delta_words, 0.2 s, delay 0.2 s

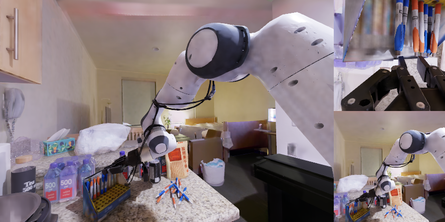R -285 264 580, -92 35 -14, 17 5 -98, 24. Camera 417, 0 -1 100, 100 2 0

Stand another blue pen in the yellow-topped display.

R right 87 up 43 tipnear 4 cw 9 tipright 13 close 1
